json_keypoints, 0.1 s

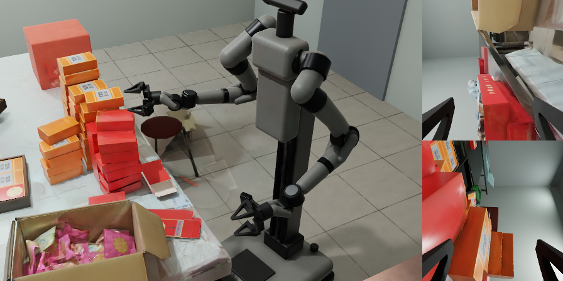R 417 -465 392, 78 -62 -8, 7 -5 100, 83. L 437 213 206, 95 -25 -18, -17 4 -98, 79. Base. Camera 1268 1068 1369, -53 -63 -56, -76 64 0
{"right": {"points": [323.1, -391.3, 401.7, 413.6, -462.7, 340.4, 420.4, -467.9, 443.1]}, "left": {"points": [322.6, 243.4, 226.7, 428.3, 215.2, 156.9, 445.2, 211.1, 254.1]}, "base": [0.0, 0.0, 0.000]}

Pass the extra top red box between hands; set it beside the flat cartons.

{"right": {"points": [302.6, -381.0, 386.5, 394.2, -454.8, 331.8, 397.8, -457.5, 430.2]}, "left": {"points": [322.5, 243.2, 226.7, 428.4, 215.3, 157.2, 445.2, 211.2, 254.0]}, "base": [-0.1, 0.0, 0.000]}
